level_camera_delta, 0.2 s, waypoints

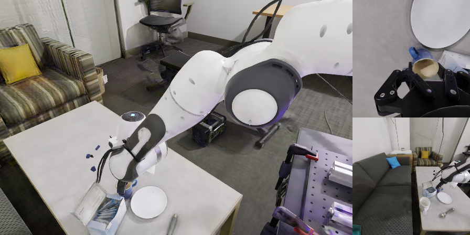R -206 723 551, -21 98 0, -5 -1 -100, 63. Camera 779, 0 58 81, 100 0 0

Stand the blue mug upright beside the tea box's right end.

R499502503501502500460
